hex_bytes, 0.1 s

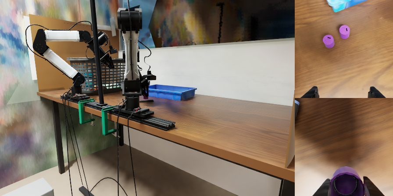R -13 176 980, 40 89 23, 49 0 -87, 26. L -241 23 1181, 58 76 30, 46 0 -89, 40. Camera 242, 0 20 98, 100 0 0

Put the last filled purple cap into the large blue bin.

8B67DE7E28017FC7F4CCB800800800800800800973
